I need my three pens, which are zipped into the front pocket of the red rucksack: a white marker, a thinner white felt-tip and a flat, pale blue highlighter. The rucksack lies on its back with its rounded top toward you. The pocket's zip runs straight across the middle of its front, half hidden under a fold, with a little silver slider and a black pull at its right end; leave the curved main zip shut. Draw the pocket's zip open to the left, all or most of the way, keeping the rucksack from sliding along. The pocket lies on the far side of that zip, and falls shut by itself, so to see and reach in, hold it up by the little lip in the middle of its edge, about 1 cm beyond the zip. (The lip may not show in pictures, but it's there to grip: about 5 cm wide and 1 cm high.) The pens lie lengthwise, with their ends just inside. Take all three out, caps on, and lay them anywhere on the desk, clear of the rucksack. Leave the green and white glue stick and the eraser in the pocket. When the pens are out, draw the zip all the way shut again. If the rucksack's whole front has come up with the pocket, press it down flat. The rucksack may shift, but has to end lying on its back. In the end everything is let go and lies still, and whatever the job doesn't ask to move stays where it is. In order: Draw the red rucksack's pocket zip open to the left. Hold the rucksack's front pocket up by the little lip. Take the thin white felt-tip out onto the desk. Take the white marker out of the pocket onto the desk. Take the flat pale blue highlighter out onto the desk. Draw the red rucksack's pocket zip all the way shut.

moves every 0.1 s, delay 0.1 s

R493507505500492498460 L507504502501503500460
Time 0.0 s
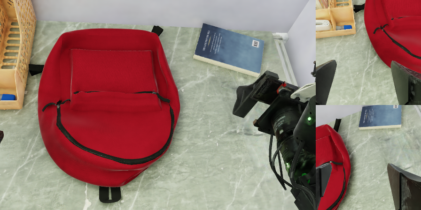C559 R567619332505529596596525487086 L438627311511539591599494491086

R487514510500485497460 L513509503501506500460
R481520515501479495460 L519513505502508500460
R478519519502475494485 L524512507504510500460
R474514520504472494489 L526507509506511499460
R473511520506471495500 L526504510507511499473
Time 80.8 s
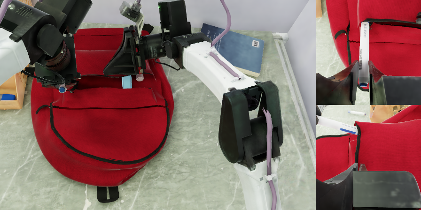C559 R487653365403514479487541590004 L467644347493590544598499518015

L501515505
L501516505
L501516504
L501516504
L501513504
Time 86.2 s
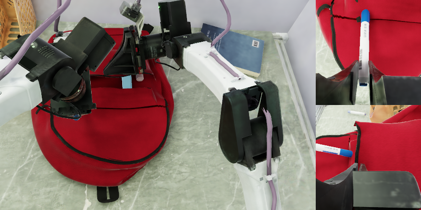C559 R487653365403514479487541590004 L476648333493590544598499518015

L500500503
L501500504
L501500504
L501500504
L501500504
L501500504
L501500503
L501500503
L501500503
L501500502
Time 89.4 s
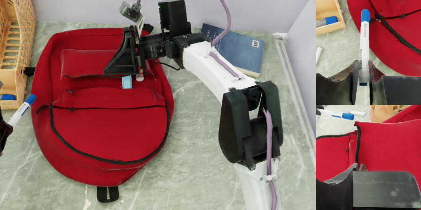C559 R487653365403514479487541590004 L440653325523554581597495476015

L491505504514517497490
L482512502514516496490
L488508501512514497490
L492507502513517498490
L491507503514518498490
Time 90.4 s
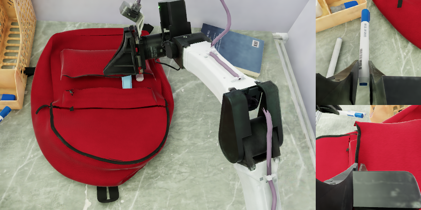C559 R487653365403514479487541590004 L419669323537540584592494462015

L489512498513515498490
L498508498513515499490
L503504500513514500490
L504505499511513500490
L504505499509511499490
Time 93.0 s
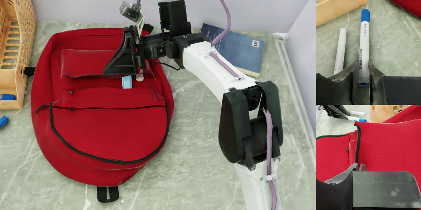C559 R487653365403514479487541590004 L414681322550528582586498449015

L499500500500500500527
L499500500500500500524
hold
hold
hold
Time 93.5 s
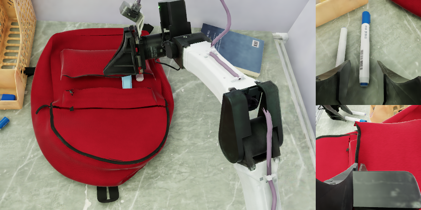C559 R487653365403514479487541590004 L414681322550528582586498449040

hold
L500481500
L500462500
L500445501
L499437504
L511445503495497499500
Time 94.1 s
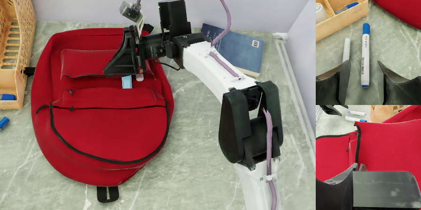C559 R487653365403514479487541590004 L413666323549525584586506448040

L523455501490494496500
L539462505487489496500
L544464510486483498500
L540472515486479499500
L530478518488476499500
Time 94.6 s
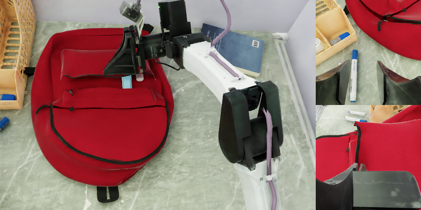C559 R487653365403514479487541590004 L432649325550531581585503447040

L518485519489474500500
L517490520492473500500
L520489521496474500500
L524489524499475500500
L511488522502478499500
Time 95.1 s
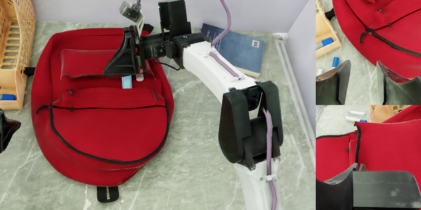C559 R487653365403514479487541590004 L447649328537544582591498460040

L511484525505477499500
L515479528508477498500
L529477530509478498500
L523476527510482497500
L521475528511480496500
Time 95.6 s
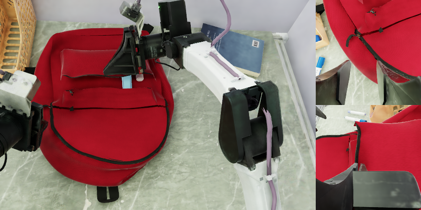C559 R487653365403514479487541590004 L459653331525550583595501470040

L523474528511479495500
L533474530511479495500
L528475526510482495500
L525478525511481494500
L525480525511481494500
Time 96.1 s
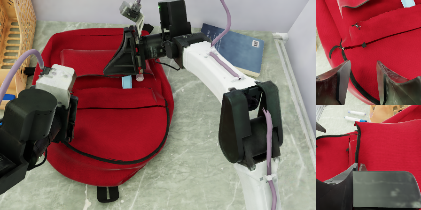C559 R487653365403514479487541590004 L470653336514549586598504482040

L534482526512481494500
L528481522511485494500
L527482521512485494500
L527483522513484493500
L537485525514484493500
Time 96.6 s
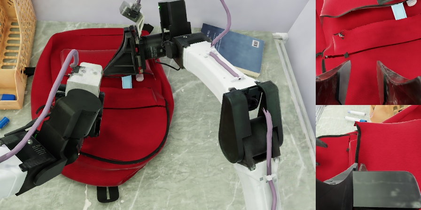C559 R487653365403514479487541590004 L481655342505546589599506492040

L543490523514485494500
L542491522514485494500
L539489523515485493500
L532491526514486493500
L524493527513487493500
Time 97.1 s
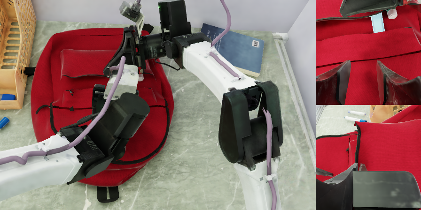C559 R487653365403514479487541590004 L497660348499541591600507497040

L513490522511488493500
L507490522510490493500
L504489522509491493500
L503490523509492493500
L501490519508492494500
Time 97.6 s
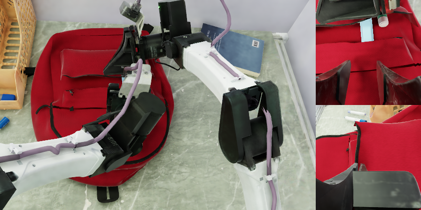C559 R487653365403514479487541590004 L503664354496537593600506502040

L499490518508492494500
L501488517508493494500
L502487518508494494500
L502489518507494494500
L501490517507494495500
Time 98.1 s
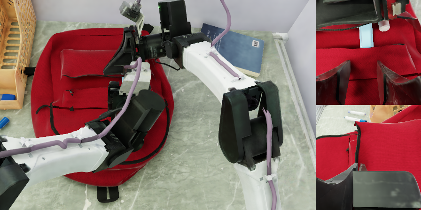C559 R487653365403514479487541590004 L502667357495536593600505504040

L502490517507495495500
L503489515507495495500
L503487513507495496500
L503485511507495496500
L502485510507496496500
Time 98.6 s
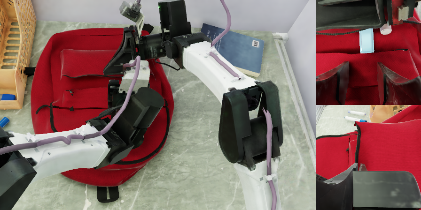C559 R487653365403514479487541590004 L502668359494536593600505505040

L502485509506496496500
L501485509506496496500
L500487508505496497500
L498490506504496498500
L497495503503496499500
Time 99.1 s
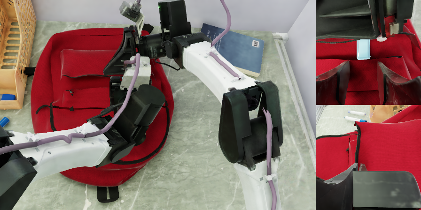C559 R487653365403514479487541590004 L503665361494532595600501506040

L497499501
L498501500
hold
hold
hold
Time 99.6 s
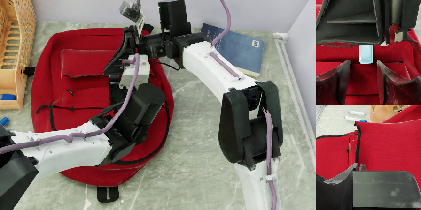C559 R487653365403514479487541590004 L502664362491530595600501509040

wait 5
L501504500
L501506502498501501500
L501508503
L502509504
L501510505
L501509505
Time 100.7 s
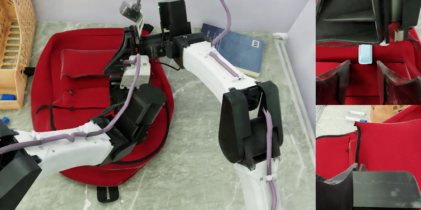C559 R487653365403514479487541590004 L502666363491531595600502509040

L502508506
L502506508498502500500
L503504508
L503504508
L503507507
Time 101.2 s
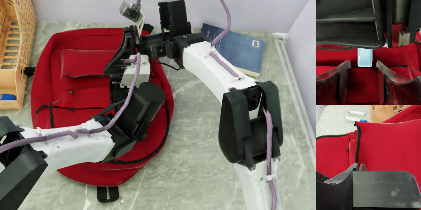C559 R487653365403514479487541590004 L502668365490532594600502510040

L503508505
L502510504
L501509502
L502508502
L502510502
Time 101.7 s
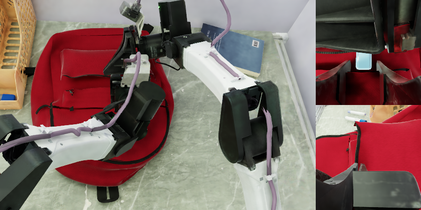C559 R487653365403514479487541590004 L503670366491532594600502509040

L501513501
L501514501
L500517500
L500500500500500500500
L500500500
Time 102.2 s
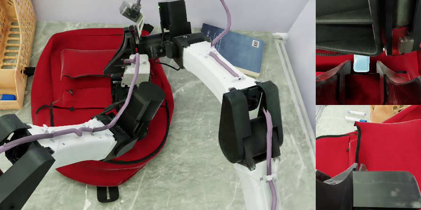C559 R487653365403514479487541590004 L503670367491530595600500510040

hold
hold
L500499500
L500498500
L500498500
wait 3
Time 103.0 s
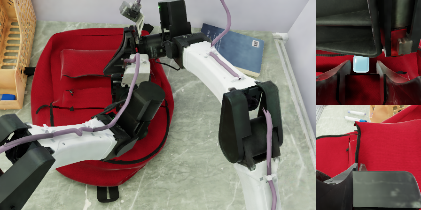C559 R487653365403514479487541590004 L503670367491530595600500510040

hold
hold
L500498500
L500498500
L500498500
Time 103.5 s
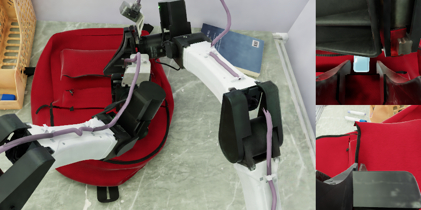C559 R487653365403514479487541590004 L503670367491531595600500509040

L500498500
L500498500
hold
L500498500
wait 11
L500499499501500500475
L500499499501500500475
L500499499501500500482
L499499499501500500493
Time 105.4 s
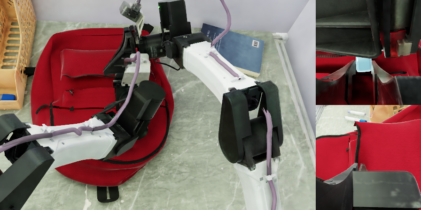C559 R487653365403514479487541590004 L503670367491531595600500509024

L499499499501500500493
L499500500501500500492
hold
hold
L500496495499499500490
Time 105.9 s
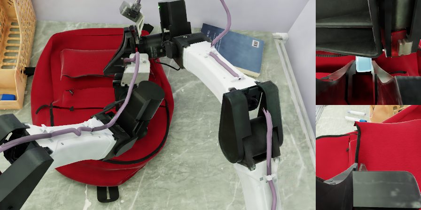C559 R487653365403514479487541590004 L503670367491530595600500509024

L501492489498499500490
L501488484496499500490
L499486480495499500490
L501485472491499500490
L500487465486499501490
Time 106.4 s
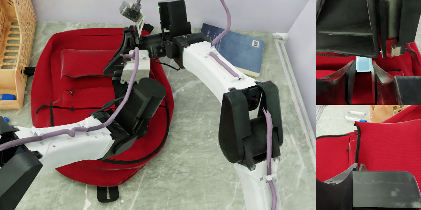C559 R487653365403514479487541590004 L504664365492531595600499509024

L499489461483499501490
L500486460481499501490
L501482459480499500490
L502480456478499500490
L500489463482499501490
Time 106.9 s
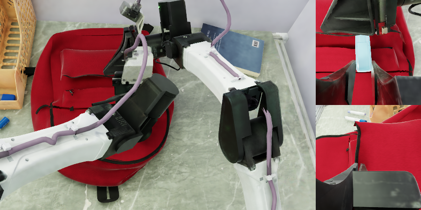C559 R487653365403514479487541590004 L505654352493548588600498509024

L491488464484500502490
L483485465486501502490
L472479470491503501490
L466474477497504500490
L465480483500505501490
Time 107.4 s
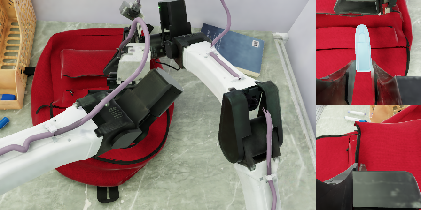C559 R487653365403514479487541590004 L501645340497557582600497506024

L461489488501507502490
L462495494502509502490
L463499495502510503490
R500505499503500501496 L464499495504512501490
R501509497506500501496 L467499496505514500490
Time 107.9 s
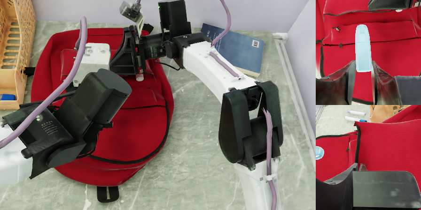C559 R487653365403514479487541590004 L483640335502555584600498499024

R501514496509500501496 L465504495504516500490
R501511496508500500496 L478503498503514501490
R501511496510501500496 L480502499503515500490
R502511496511501500496 L479504498503516500490
R502513495513501500496 L470509494503517500490
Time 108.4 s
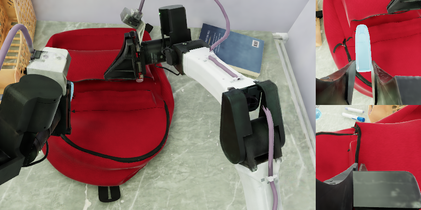C559 R487658364403514480485531594004 L468640332514550585599498485024

R501510497510502500496 L476506496503514500490
R501511497511502500496 L481507496504516500490
R501512497512502500496 L483512497504517500490
R501514496514502500496 L476521494503518500490
R501515496514502500496 L474526494503516499490
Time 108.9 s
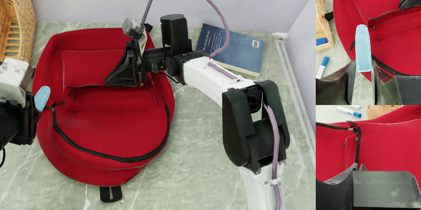C559 R488662362403514481484518597004 L452644329522546586597499476024

R501515496514502500496 L481527495505517498490
R501515496514502500496 L486530496506517497490
R501511497510502499496 L495523498504515498490
R501507498506502498496 L495520499506514497490
R500503499503502498496 L493518500507514497490
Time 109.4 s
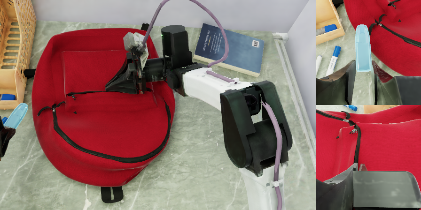C559 R488667361402514483484503599004 L441655325531543585594498467024

R501502499501502498496 L486527499507514496490
R500501499501502498496 L489524499505512497490
R500501498501502498496 L492523498506514497490
R501501499 L491522498508514497490
L487525497508514497490
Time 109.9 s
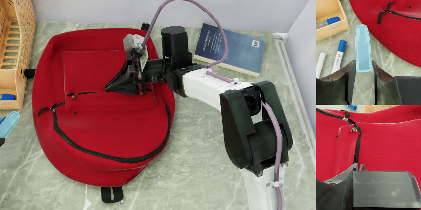C559 R488667361402515484484502599004 L433664324537538585592498461024

L490523497506512497490
L498517499507513498490
L502512500507512498490
L503514499506511498490
L502514498504509498490
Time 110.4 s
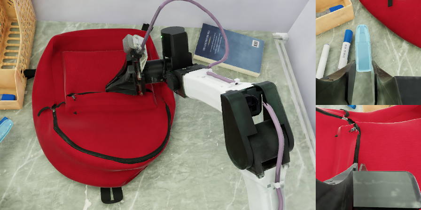C559 R488667361402516485485501599004 L426674323543533584589498455024

L505509499503508498490
L506507499502507498490
L507508498501506498490
L507513497499505497490
L507516496498504496490
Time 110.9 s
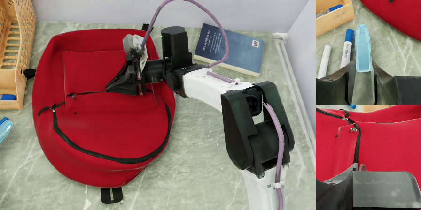C559 R488667361402516485485502599004 L426676323545530584588502452024

L507516496498504496490
L506513496499504496490
L506509497499504497490
L506506497499504497490
L507505497498504497490
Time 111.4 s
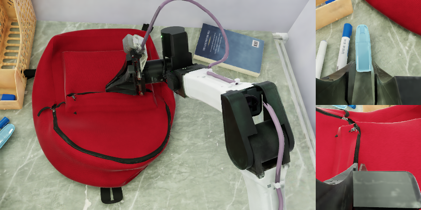C559 R488667361402516485485502599004 L425679323545529584588502452023

L507506496497504496490
L507507495497504496490
L507507495497504496490
L506507496497503496490
L504504497498502497490
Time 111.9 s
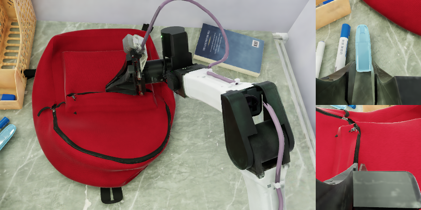C559 R488667361402516485485502599004 L427681323548530583587500450023

L502501499
hold
hold
hold
hold
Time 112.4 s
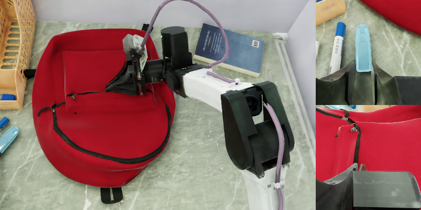C559 R488667361402516485485502599004 L427681322549529582586499449023

hold
R500500500500500500529 L500500501500499500514
R500500500500500500529 L500500500500499500514
R500500500500500500526 L500501500499499500512
R499497501
R499497502
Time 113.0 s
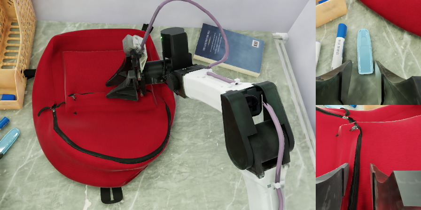C559 R488668360402516485486504599032 L427680323549529582586499449036

R499497502503499501500
R499497502 L499502500
R499484502 L499483499
R499470502 L499465499
R498458501 L500448500
R497446502503500501500 L501443501
R494450501504503500500 L511458496493501497500
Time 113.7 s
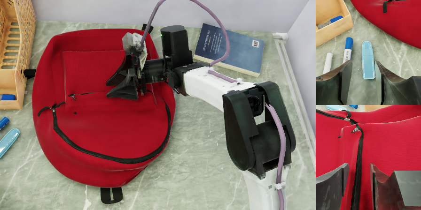C559 R488663360403517485486507599032 L426663324547523585586507450036

R492460499503507497500 L521472491489502495500
R492475498501508496500 L522485491489502495500
R492489495497511494500 L527487493491502496500
R493498495495513493500 L531486496493501498500
R494501497495515493500 L537481498496502499500
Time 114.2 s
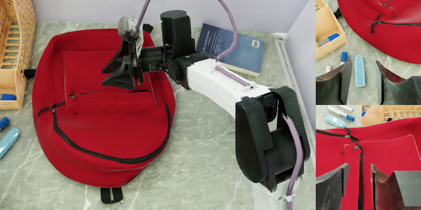C559 R486654359403521492493505600032 L434655322552527581584501446036

R492498499497516493500 L538480500498501499500
R491494500499517493500 L537483502499499500500
R491492502500516493500 L531488503499498500500
R491492502500517493500 L532491504500498500500
R491494502500518493500 L532490507502497500500
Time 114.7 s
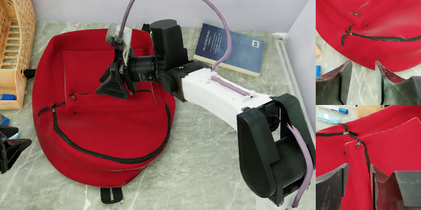C559 R483656356406533508513511599032 L453653320558531575580498439036

R494497501499517493500 L533489508503497499500
R493498500499518493500 L535488510505498499500
R493497501498520492500 L535487513507497498500
R495497501498518493500 L530484514508497498500
R494497499498519492500 L530488514508496497500
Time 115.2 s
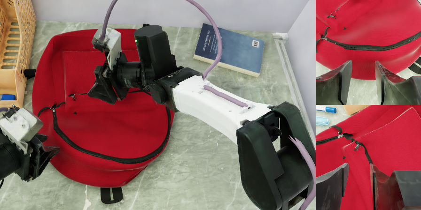C559 R479658354414544524532511594032 L469657318561536571576497436036

R495498499497520492500 L527489515509495497500
R497498501498518493500 L522487515509495496500
R495497500498519493500 L512485514508495496500
R495496501498521492500 L503480514508495496500
R493493501498524491500 L502480512508497496500
